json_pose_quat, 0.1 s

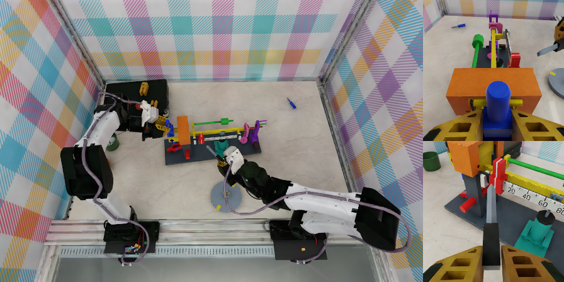R 212 -32 159, 69 61 -38, 66 -75 1, 13. L 335 170 204, 12 -93 -34, -99 -13 0, 20. Camera -163 1 960, 50 1 -87, -1 -100 -1
{"right": {"position": [0.212, -0.032, 0.159], "rotation": [0.195, -0.774, -0.297, -0.524], "gripper": 0.013}, "left": {"position": [0.335, 0.170, 0.204], "rotation": [0.379, 0.616, -0.541, 0.429], "gripper": 0.020}}

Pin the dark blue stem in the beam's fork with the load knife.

{"right": {"rotation": [0.196, -0.775, -0.297, -0.523], "gripper": 0.000}, "left": {"position": [0.337, 0.170, 0.201], "rotation": [0.380, 0.615, -0.541, 0.430], "gripper": 0.000}}
